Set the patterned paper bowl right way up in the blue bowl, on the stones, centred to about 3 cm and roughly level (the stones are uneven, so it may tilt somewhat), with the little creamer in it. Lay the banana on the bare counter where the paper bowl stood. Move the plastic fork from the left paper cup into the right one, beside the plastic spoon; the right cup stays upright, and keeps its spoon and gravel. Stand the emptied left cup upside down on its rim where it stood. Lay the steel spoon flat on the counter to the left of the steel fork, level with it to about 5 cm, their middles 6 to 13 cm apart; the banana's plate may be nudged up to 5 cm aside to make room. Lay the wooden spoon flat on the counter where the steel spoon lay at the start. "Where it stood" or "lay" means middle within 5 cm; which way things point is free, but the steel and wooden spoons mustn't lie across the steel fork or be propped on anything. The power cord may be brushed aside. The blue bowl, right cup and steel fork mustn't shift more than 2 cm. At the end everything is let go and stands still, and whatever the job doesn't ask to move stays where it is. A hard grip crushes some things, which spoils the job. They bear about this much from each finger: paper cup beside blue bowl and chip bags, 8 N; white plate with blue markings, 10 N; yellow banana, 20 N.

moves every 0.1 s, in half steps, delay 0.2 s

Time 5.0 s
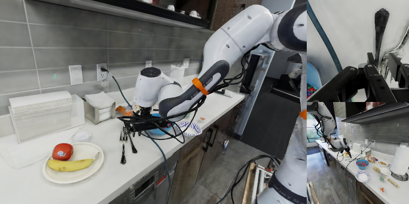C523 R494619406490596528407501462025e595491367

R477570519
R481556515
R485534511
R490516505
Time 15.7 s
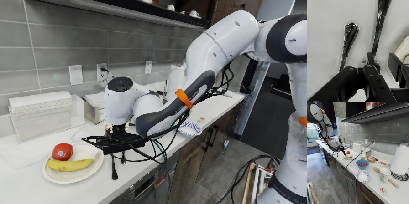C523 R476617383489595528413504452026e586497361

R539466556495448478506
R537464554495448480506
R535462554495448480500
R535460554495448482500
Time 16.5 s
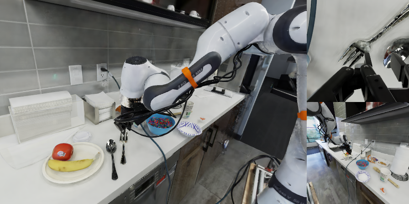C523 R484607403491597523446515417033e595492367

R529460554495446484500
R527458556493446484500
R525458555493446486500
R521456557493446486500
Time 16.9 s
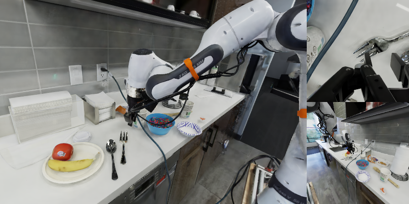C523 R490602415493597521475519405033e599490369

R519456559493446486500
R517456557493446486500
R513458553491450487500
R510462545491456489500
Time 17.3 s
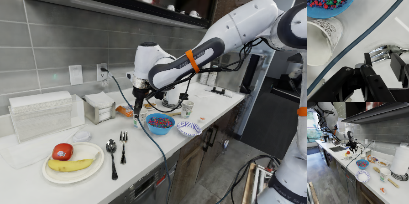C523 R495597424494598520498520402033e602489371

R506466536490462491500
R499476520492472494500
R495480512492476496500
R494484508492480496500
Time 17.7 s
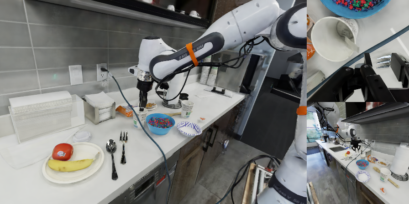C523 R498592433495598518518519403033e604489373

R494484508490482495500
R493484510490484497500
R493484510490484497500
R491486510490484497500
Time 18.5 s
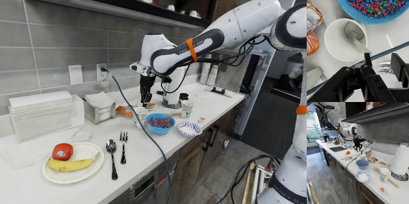C523 R500589438495598517532517407033e605489374

R484498493492496500500
R484498493492496500500
R484498493492498500500
R484498495492498502500
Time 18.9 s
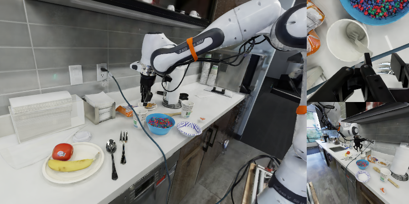C523 R500589438496599516534517407033e605489374

R488500499494498502500
R492502502
R498502502
hold
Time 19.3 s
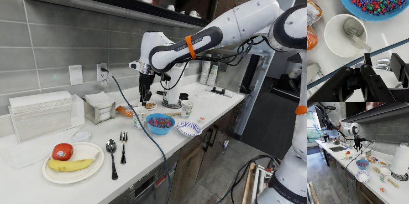C523 R498588437495599513535514407033e604490375

hold
hold
hold
hold
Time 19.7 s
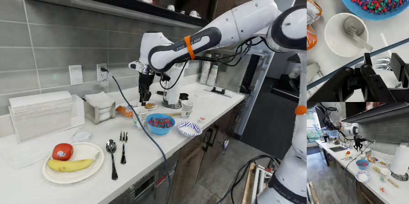C523 R498588437495599513535514407033e604490376

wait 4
R500510502514504503500
R498524504528508507500
R496536506541512512500
R498544504549514515500
R500558508545512514500
R499568514541510514500
R499560518527508511500
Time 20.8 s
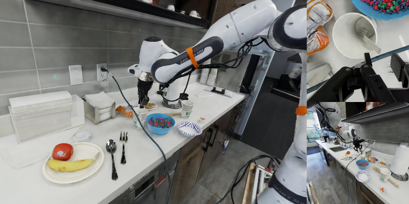C523 R496596440491593535528536411033e603490374

R495554518516504509500
R489534511508502508500
R488520507506500506500
R488510503504500506500
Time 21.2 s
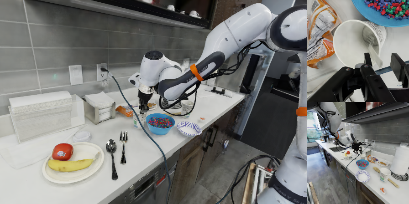C523 R497602442490590542525543413033e601490374

R486506499504500506500
R486506499504500504468
R488506499504500504468
R490508499504500504472
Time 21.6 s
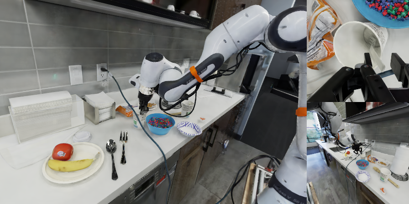C523 R497602442489590542525543413029e601491375

R492508500502500502481
R496506500502500502490
hold
hold
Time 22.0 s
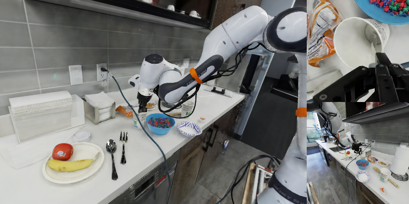C523 R496603442488589544524545414002e600491374

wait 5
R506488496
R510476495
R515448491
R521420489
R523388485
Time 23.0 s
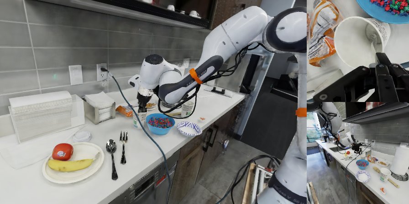C523 R495602442487589544524546414002e601491374

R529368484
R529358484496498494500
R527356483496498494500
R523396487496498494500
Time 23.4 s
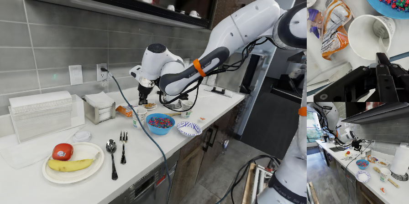C523 R496584442486588545522547415000e606486368

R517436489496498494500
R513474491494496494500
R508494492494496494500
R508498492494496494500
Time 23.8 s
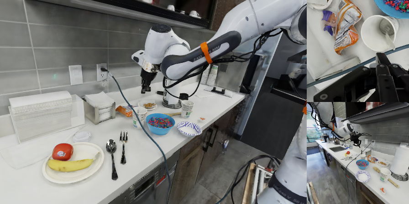C523 R498574441486588546522548415000e610483364

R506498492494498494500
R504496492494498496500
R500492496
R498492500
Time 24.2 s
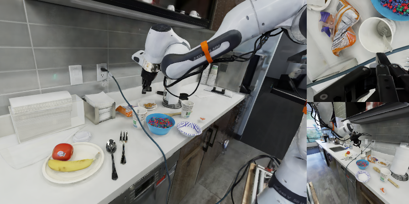C523 R499575440488589544524545414000e610483364

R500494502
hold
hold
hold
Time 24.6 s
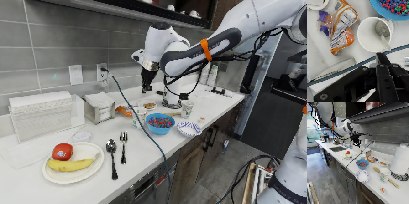C523 R499574440488589543524545414000e610483364

hold
R492530498500508500530
R486558495500516500530
R482570495500520500527
R474586495502524500518
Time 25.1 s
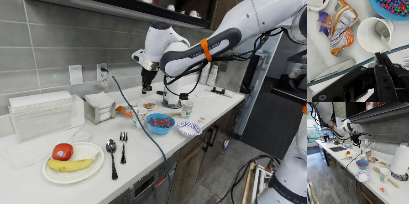C523 R499576440489590543523544413013e609484365

R468592498504526500509
R468582502506524502500
R471576512506520502500
R477564521506514502500
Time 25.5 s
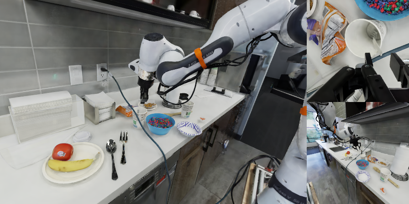C523 R497588438494590542514543411030e605487369

R481554525508512502500
R481546525508510502500
R481540521508508502500
R479532517506506502500
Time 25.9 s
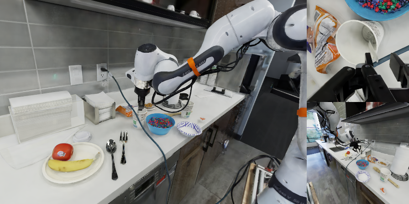C523 R496596439497590542509543410030e600491372

R481528517506504504500
R483524517508502504500
R485524517508502504500
R485524517508500504500
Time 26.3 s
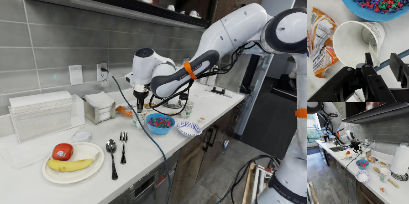C523 R495600441499591542507542410030e598493374

R483522515508500504500
R483518513506500504500
R483514511506500504500
R483510509506500504500
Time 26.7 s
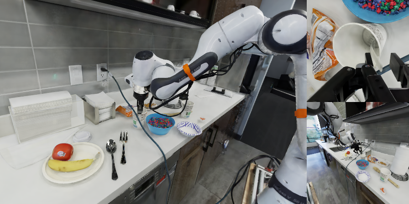C523 R495602442499590543507543410030e597493375

R484508507506500504500
R484508507508500504500
R486508507506500504500
R488508505506500504500
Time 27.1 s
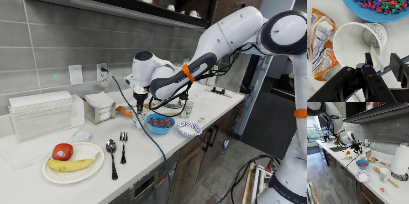C523 R495602442499590543507543410030e596494375

R492508504
R496504504
hold
hold
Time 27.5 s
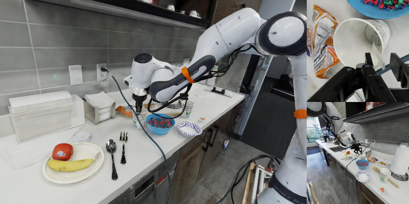C523 R493604443497589545506545411030e595495375

hold
hold
hold
hold
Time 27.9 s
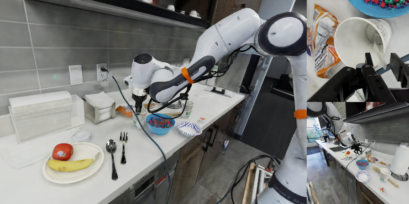C523 R493604443497589545506545411030e595495375

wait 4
R504496494500500500494
R506496492500500500494
R506496492500500500472
R506496492500500500476
R506496492500500500479
R506496492500500500489
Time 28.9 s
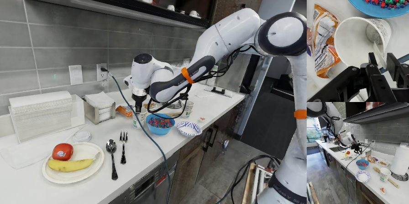C523 R493604443497589545506545411007e595495375

R508496492
R508496494
R506496494
R504498496
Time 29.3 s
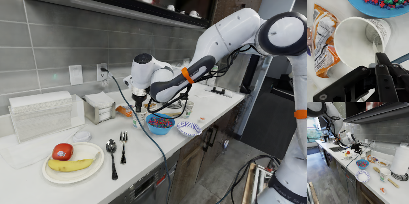C523 R493604443497589545506546411002e595494375

hold
hold
hold
R502488498
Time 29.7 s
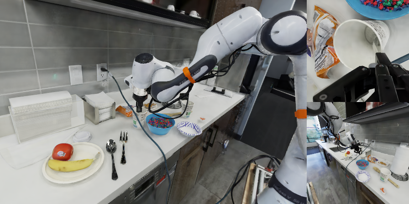C523 R494603442497589546506546411002e596493374

R504474496
R508448492
R515426487
R519400485
R523384485496500496499
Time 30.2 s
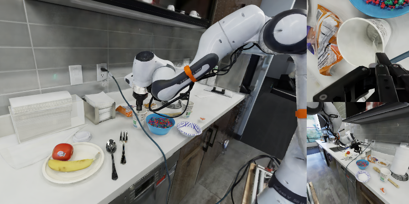C523 R493596442495588547505547412002e599491372

R521372487494500494499
R519370491494500494499
R512410495494498494499
R506450498494498494499
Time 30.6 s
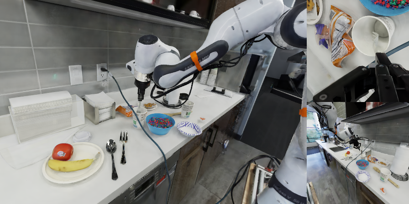C523 R495580440495588548504548412002e604487367

R502488498492496494499
R500506500492498494499
R498510500492498494499
R496508500492498496499
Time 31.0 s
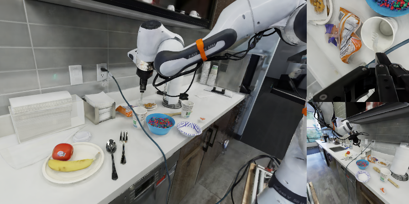C523 R496573440496587548504549413002e607485365

R494506502492498496499
R492502504
R492500504
R492500502
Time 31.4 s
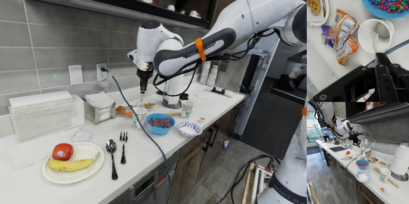C523 R497574440497589545506545411002e606485365

R496500500
hold
hold
hold
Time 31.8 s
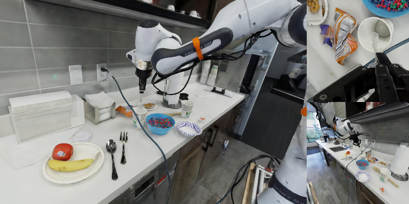C523 R496574440497589545506545411002e605486366

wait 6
R525478513498512506499
R549458529493522512499
R572458546493528514499
R587464555493530516499
R584482545495526512499
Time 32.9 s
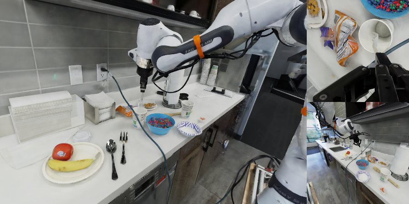C523 R499570443497591542498542409002e607485366

R582490542493524514499
R578486544495524516499
R500500500500500500499
R500500500500500500499
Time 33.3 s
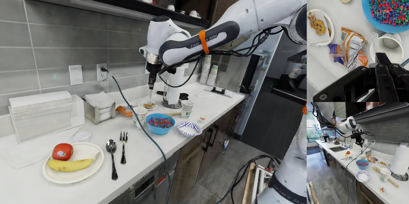C523 R508570448500592539489539409002e611484365

R483498489
R484498491
R490498499
R494498504
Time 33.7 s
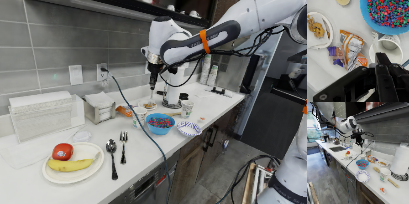C523 R509570448500592538489538408002e611483365

R496498506
R496498506
R524500503
R552502503
R580502508502502500499
R604502512500504502499
R609500524498510508499
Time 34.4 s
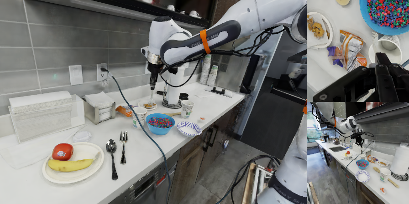C523 R512571449501592538488538408002e613483364

R608498532495516514499
R591498529495516516499
R584500533495518518499
R578500536493522518499
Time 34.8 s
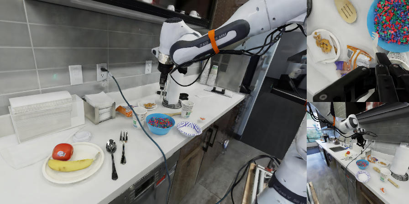C523 R527570456502593537480536409002e618480361

R568502532493520516499
R570500540493520518499
R572500544493522518499
R566500538495520516499
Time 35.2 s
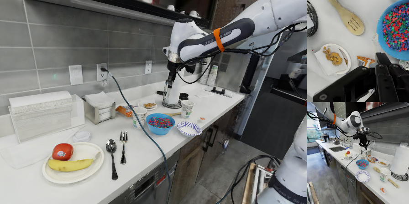C523 R536570462501594534469533411002e621480360

R570500542495522516499
R570500542493522518499
R562500537493520516499
R568498542493522516499
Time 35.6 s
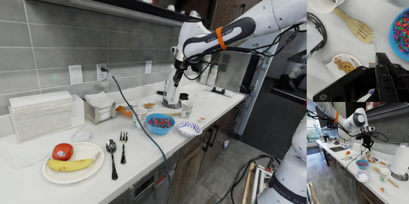C523 R546569469499595531457528414002e623479361

R570496548495524516499
R560496543495522516499
R561494549495522516499
R563494553493524516499
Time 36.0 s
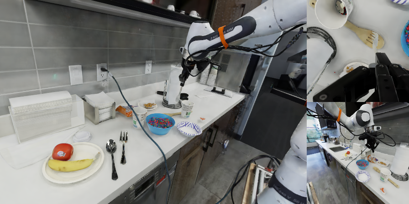C523 R557569476498596527445522419002e625479362

R555494549493520514499
R559498553493522514499
R557500551491522512499
R555502549491522512499
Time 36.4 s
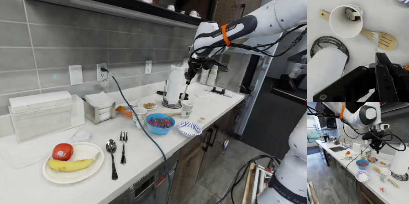C523 R567568484495597526434516426002e626480364

R538504536492516508499
R530504532494512508499
R525504527494512508499
R525502525494510508499
